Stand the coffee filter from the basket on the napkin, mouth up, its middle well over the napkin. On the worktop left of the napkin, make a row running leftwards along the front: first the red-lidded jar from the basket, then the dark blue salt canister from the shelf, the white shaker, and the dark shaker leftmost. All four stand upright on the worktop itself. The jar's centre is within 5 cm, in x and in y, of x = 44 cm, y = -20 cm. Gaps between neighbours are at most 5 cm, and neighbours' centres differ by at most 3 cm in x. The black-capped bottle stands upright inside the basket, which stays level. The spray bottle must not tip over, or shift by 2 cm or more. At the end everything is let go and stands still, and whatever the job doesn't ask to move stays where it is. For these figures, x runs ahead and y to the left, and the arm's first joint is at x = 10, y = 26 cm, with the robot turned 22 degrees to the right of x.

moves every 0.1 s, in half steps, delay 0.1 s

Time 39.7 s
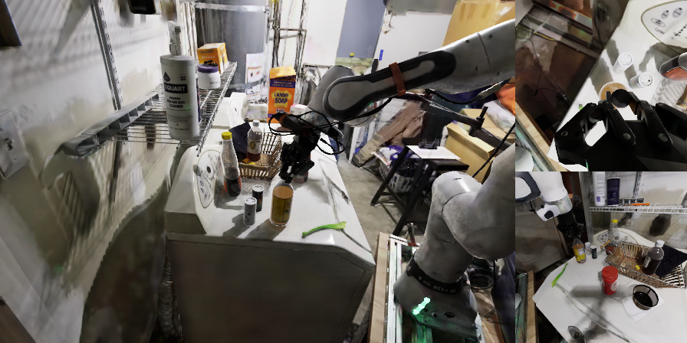C531 R524614420463591482456500590030e645517373

R500430500500500500470
R500392500500500500470
R500366500
R503356506
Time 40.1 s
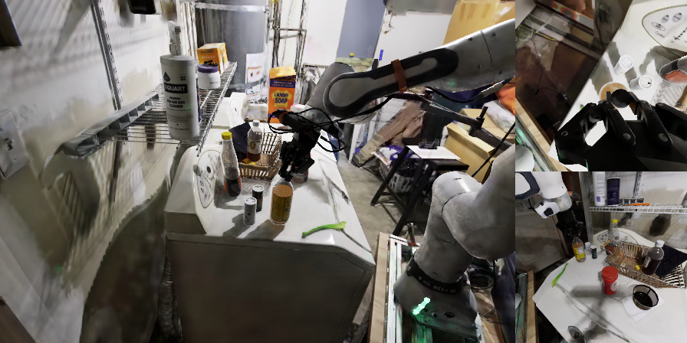C531 R523610419463591481455500589030e646517372

R508378509
R512406511
R514436512502504497490
R514456512503504495490
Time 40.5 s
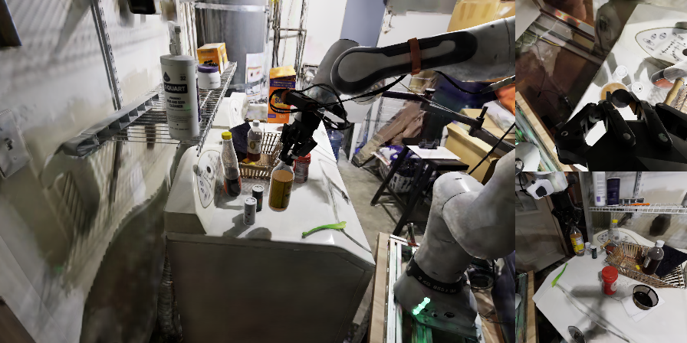C531 R522597419460590480454500589030e649518370

R513464514501506494490
R513466514501506494490
R511466513503506495490
R511466513503506495490
